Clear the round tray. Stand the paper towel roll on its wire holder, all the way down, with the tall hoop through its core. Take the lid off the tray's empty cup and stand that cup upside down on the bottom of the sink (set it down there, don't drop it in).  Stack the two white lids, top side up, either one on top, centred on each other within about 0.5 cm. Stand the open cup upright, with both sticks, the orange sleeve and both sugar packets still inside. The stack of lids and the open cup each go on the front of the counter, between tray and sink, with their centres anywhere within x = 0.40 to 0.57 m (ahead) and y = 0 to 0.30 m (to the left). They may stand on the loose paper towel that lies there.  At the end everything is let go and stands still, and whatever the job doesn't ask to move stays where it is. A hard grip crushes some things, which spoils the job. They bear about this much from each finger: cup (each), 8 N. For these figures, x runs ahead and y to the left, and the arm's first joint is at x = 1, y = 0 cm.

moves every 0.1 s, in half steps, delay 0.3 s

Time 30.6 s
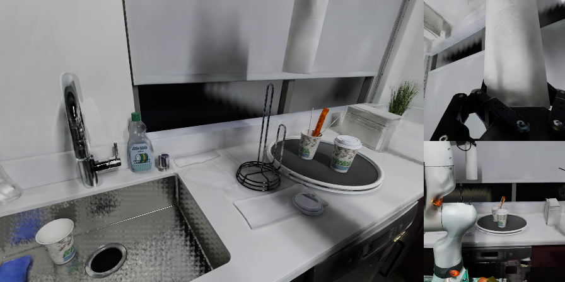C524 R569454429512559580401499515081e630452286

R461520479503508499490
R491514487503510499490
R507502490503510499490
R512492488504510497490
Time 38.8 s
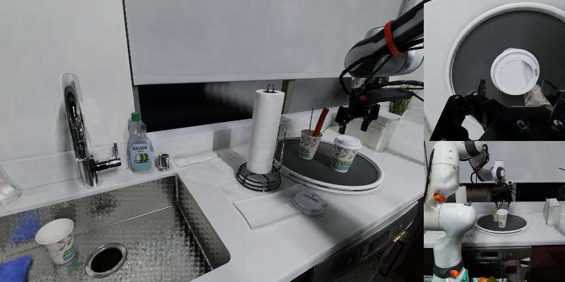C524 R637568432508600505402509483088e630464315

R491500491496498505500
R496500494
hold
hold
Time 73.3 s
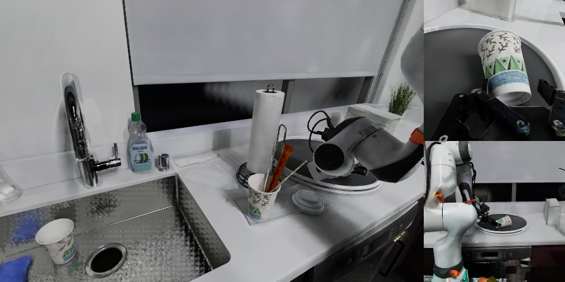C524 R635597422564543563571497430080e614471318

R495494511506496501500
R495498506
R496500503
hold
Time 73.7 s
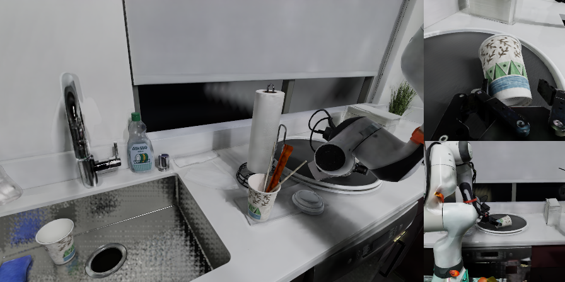C524 R635596423564542565572499430080e614471318

hold
hold
hold
hold
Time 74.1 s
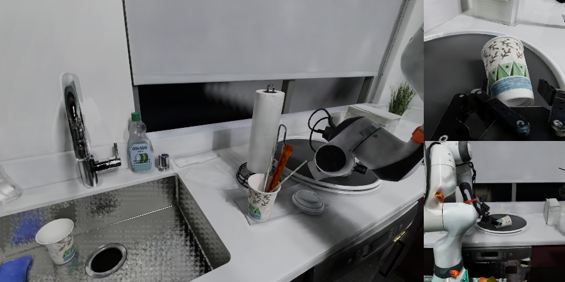C524 R635595424563541566572500431080e614471317

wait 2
R499500502500500500489
R499500502500500500489
R506500510500496500490
R511500519500492500500
R517500526500490500500
R518504531499488502500
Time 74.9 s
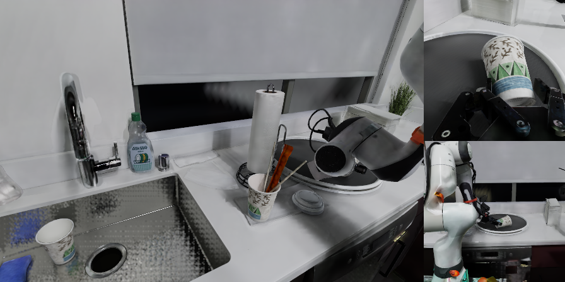C524 R635595424563541566573500431070e613471318

R518508531496486505500
R520510532495486506500
R516512523495490506500
R509512513495494506500
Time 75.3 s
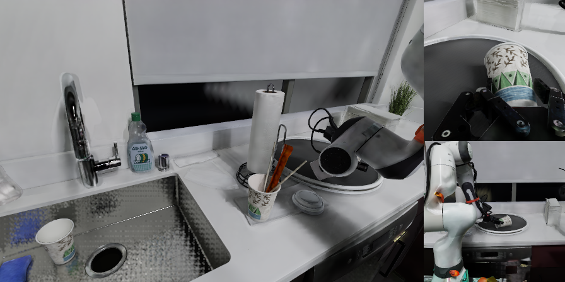C524 R637594428560538570576499435069e614471318

R502516505495498506500
R499520502495498506500
R501524503495500506500
R500526504495500506500
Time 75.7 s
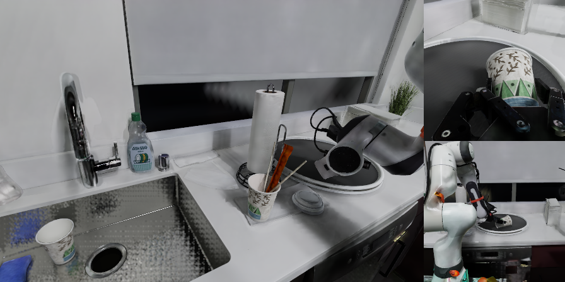C524 R639594431557538573579499439069e615472320

R501526503495500506500
R501526503495500506500
R500526500495500506500
R500524500495500506500
R499524497495500506500
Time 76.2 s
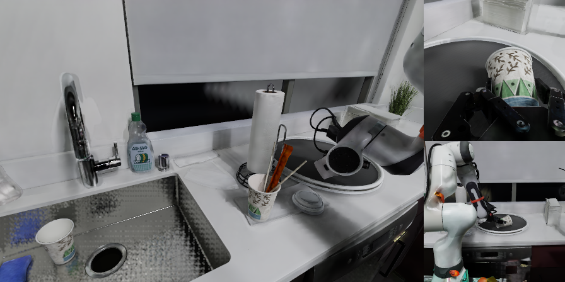C524 R640594432557537573579499439070e615472320

R499524497495500506500
R499524497495500506500
R499524497495500506500
R497490496495498506500
R498456495495498506500
R479416479492500512500
R465376461489500515500
R436358425482502525500
R409354388478500532500
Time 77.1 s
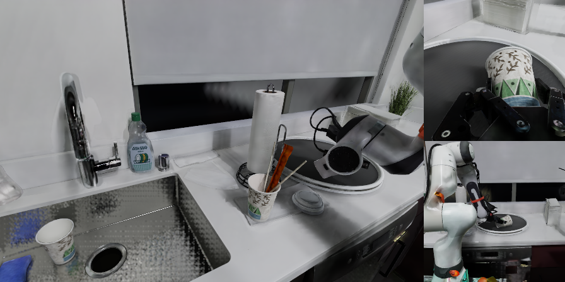C524 R639593433557538573579500439070e616471319

R389360361475500534500
R383368345474500536500
R383376340474500536500
R389380343474500536500
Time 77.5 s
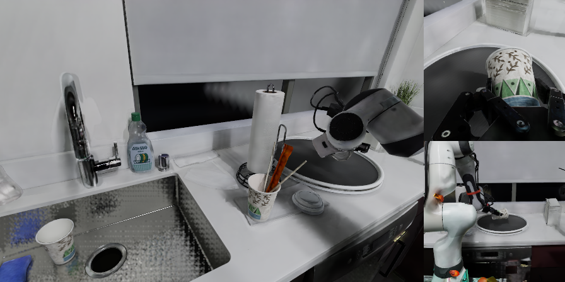C524 R630576429553547570578506437070e623461307

R394380346475500534500
R400380346474502532500
R401382349475502530500
R400386351473502529500
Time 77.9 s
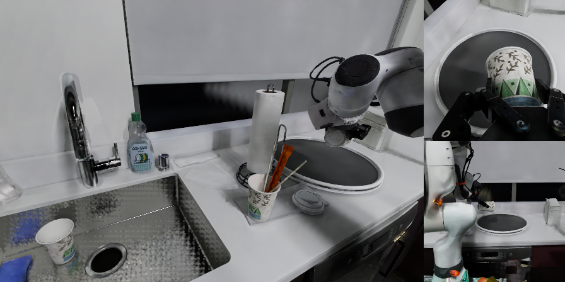C524 R610558411543564564575514435070e634452287

R400390353472502531500
R395392357472502531500
R383404365471502533500
R371418370470502535500
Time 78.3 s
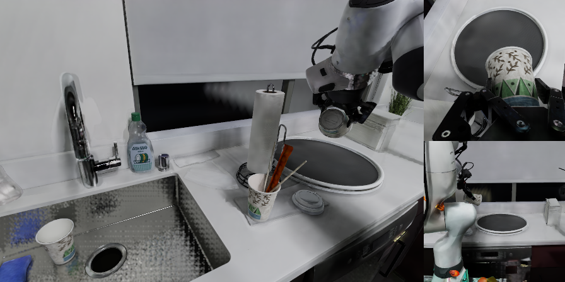C524 R592542393532577555570520431070e644450273

R355452380468502534500
R344480390467502533500
R339520406468504531500
R334552421466508530500
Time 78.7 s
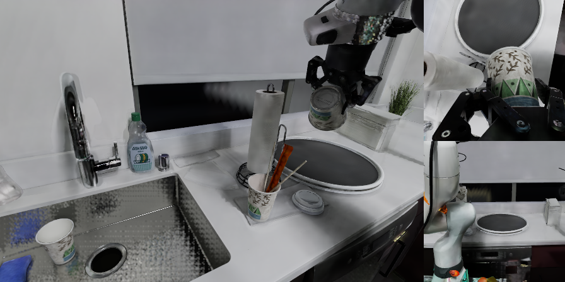C524 R573528375518588545563524427070e649450267

R331580437468508529500
R324594452470508530500
R323602458471508528500
R323602458473508529500
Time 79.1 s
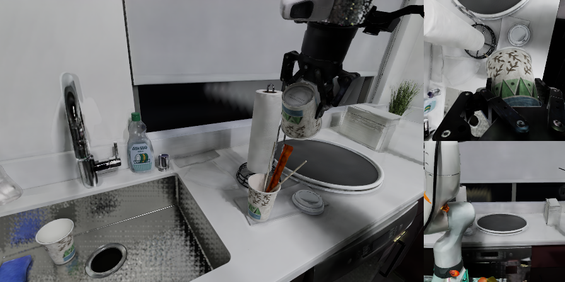C524 R550530360503595531558523422070e644450270

R320598459473508529500
R321596457473508529500
R320594459473508529500
R320594459473508529500
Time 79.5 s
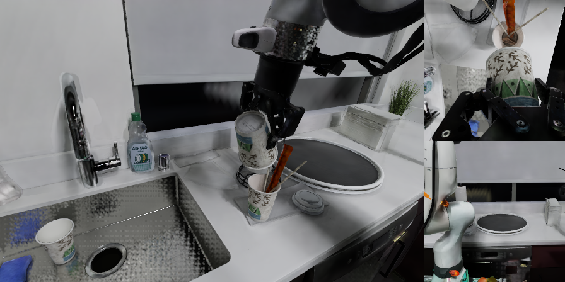C524 R526546353491598517551520416070e630451279

R319594461473506529500
R319594461473506529500
R322598464473504529500
R326604466473504529500
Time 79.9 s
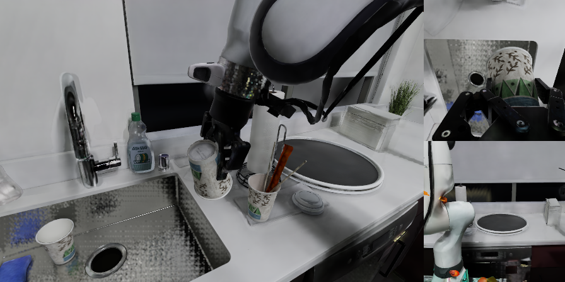C524 R502562346478597505544514411070e613457287

R343622472474502527500
R358636477476502526500
R386644483480500524500
R409644487485500522500
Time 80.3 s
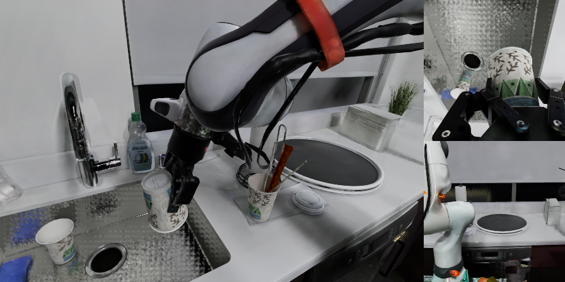C524 R479578339466594493538507408070e596468295

R432614494489500519500
R445584498492500516500
R459536503496498514500
R467502504498498510500
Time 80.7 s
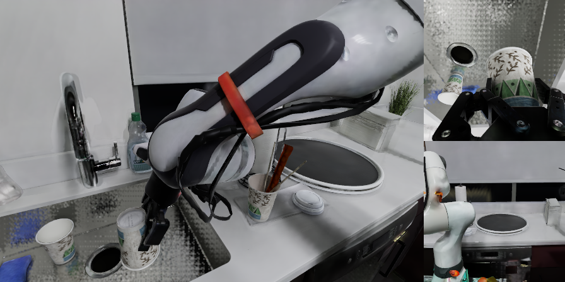C524 R465601334459590485536500407070e584483303

R474482503499496511500
R481476502500496509500
R485478499500496509500
R489482499499496506500
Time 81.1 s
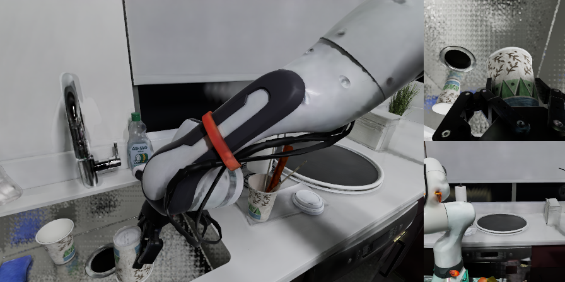C524 R461612334457589483535499406070e579492307

R494486499500496504500
R497490501
R500494500
R501496498
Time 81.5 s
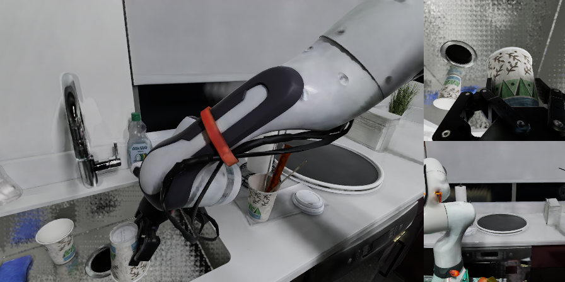C524 R460610334455587482535500406070e579493307

R504498497
R504498497
R503498499
R503498499
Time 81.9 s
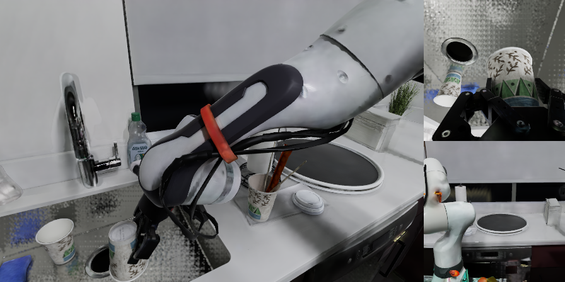C524 R459609334454587482536500407070e580493308

R503498499
R503498499
R503498499
R503498499
R503498499
R503500499
R505500498
R505502498
R505502498
R505502498
R505502498
R505528498
R503556499
R502592501
R496622505
R489632510
R478630514504502506500
R471604515503502508500
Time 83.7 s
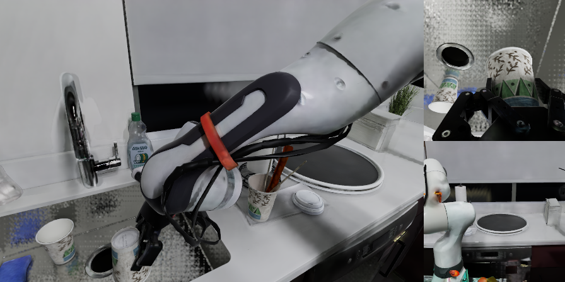C524 R461615333456588481537498407070e579495308

R465582517502502510500
R465562517504502511500
R467552518505500509500
R470538517505500509500
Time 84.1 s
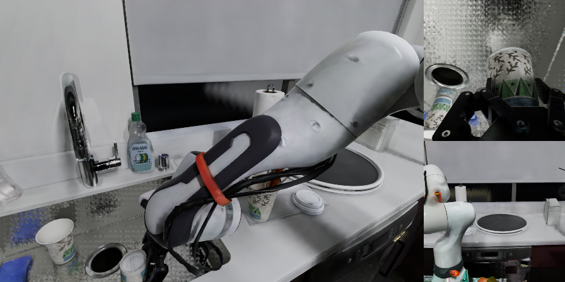C524 R464632332458588481537497407070e575504310

R473526516505500509500
R473518516505500509500
R475514515504500506500
R478514514504502506500
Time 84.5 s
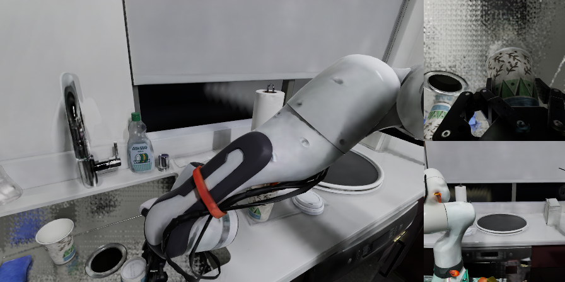C524 R463637332457588480537497407070e574510312

R480514515504500506500
R483514512504502506500
R488512507
R493508506
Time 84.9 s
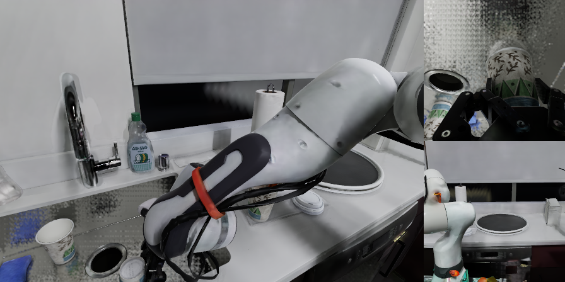C524 R461638333455587481537498407070e574511312

R496502500
hold
R501494498
R503496499
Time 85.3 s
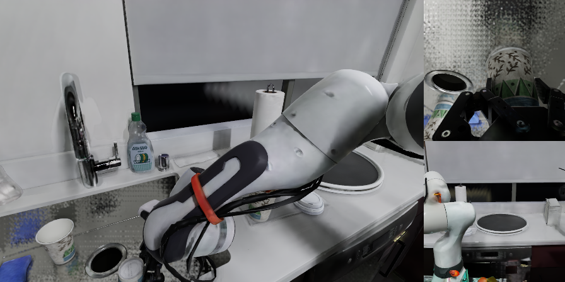C524 R459640334453587482536500407070e574514313

R505498498
R505498498
R505498498
R505498498
R505498498
R505498498
R505498498
R505498498
R505498498
R505498498
R504496500
R503496499
R502496501
hold
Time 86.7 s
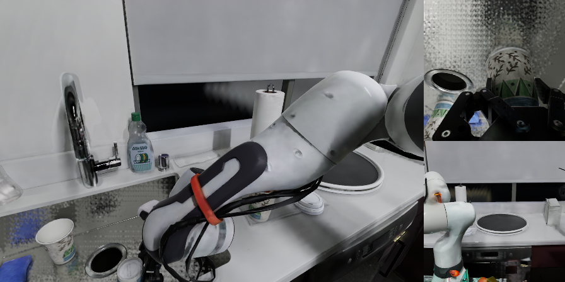C524 R459640334453586482536500407070e574515313

hold
hold
hold
hold
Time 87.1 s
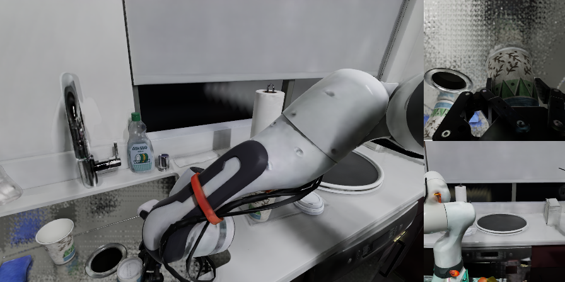C524 R459639334453587482536501407070e574514313

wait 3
R498500499498500499519
R498500499498500499519
R506468501498500499517
R514434504498500499508
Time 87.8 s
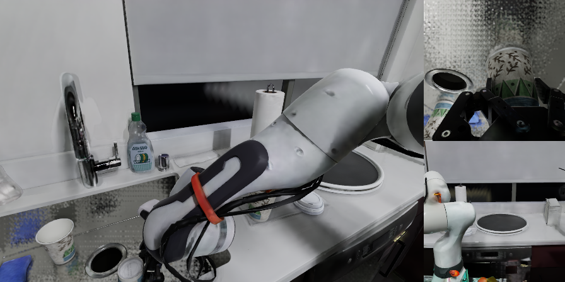C524 R459639334453587482536501407070e574514313

R522392504499500497500
R534362503
R546334491499500488500
R560320482500498482500
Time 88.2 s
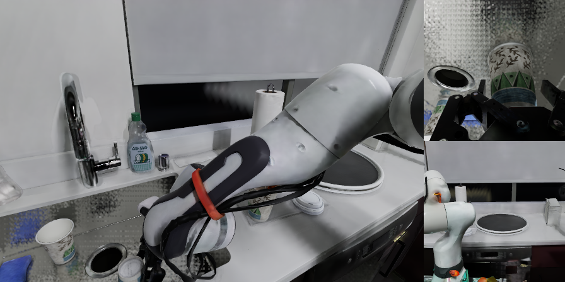C524 R459636335453586483536502407088e575510313

R567320476502498477500
R568328473503500475500
R559364473504502478500
R550398475502502481500
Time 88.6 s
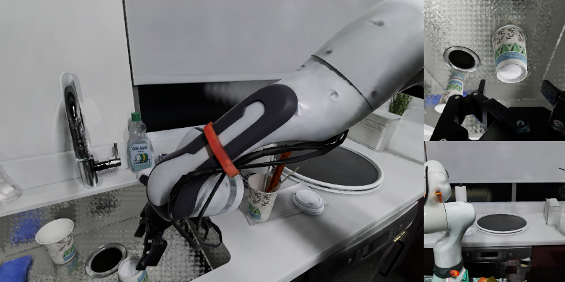C524 R462613337454588484536502407088e581494310

R536446480502500487500
R525482485500500491500
R516504490499500493500
R509510491499500493500
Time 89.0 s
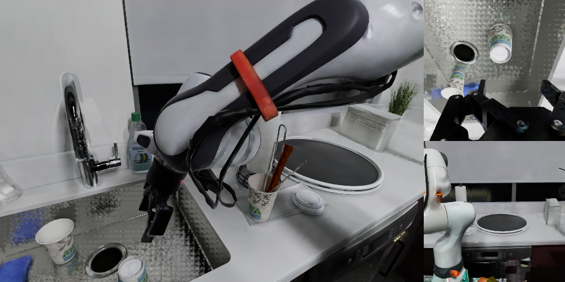C524 R468590335461591486536502407088e588478302

R503506493
R499502493
R497500492
R495498496
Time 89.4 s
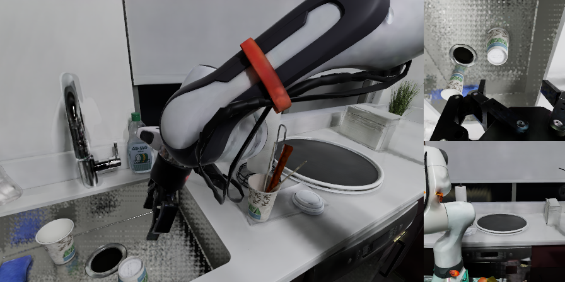C524 R471589334463592487536501407088e590475300

R494496499
R495496502
R494496504
R496500503
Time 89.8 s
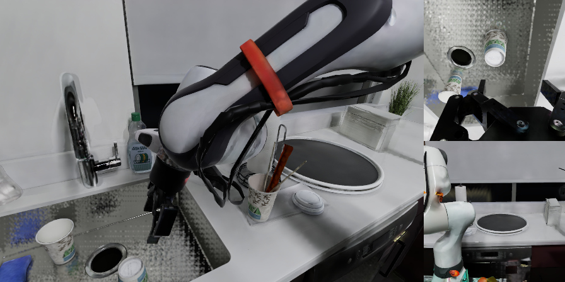C524 R471590333465593486536500407088e590475300

hold
hold
hold
hold
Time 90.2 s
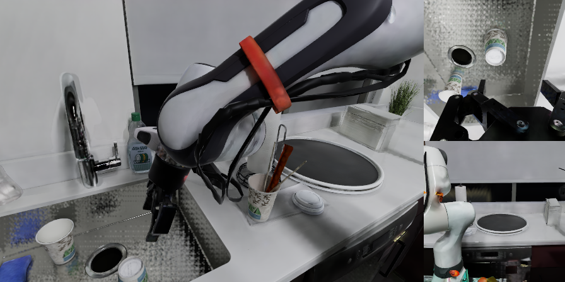C524 R471589333465593486536500407088e589475300

hold
hold
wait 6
R497498501
R497498501
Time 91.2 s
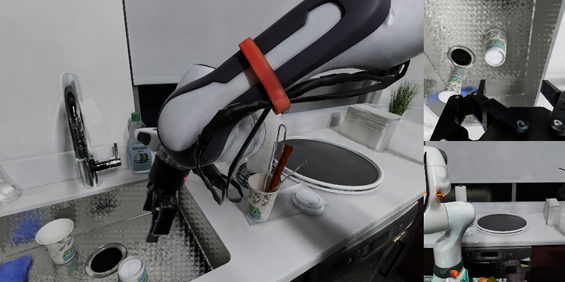C524 R471590333465593486536500407088e589476300

R497498501
hold
hold
hold
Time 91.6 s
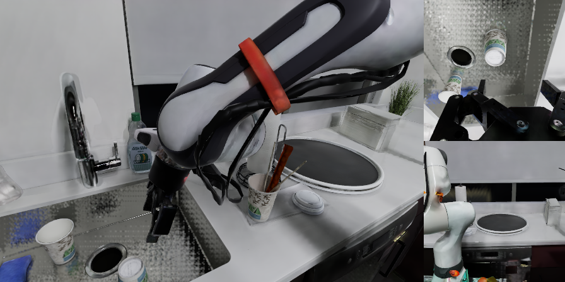C524 R471590333465593486536500407088e589476300

hold
hold
hold
hold
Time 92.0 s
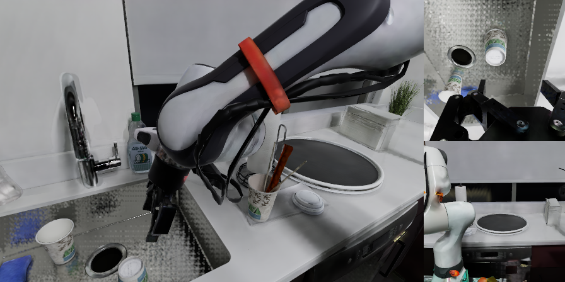C524 R471589333465593486536500407088e589476300

hold
hold
hold
hold
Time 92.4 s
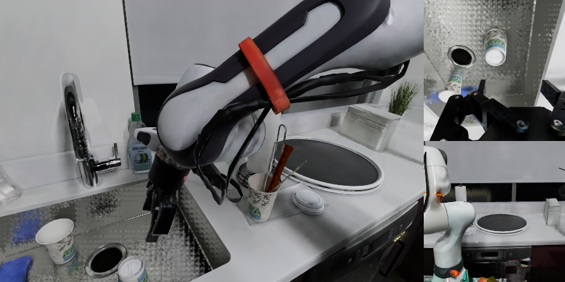C524 R471589333465593486536500407088e589476300

done
